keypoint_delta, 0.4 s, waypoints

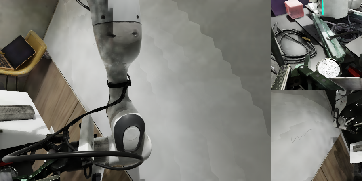R -103 378 258, -86 41 -30, -33 -1 94, 88. Camera 499, 16 25 96, 84 -54 0

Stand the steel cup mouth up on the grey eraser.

R492606493483409486478410493
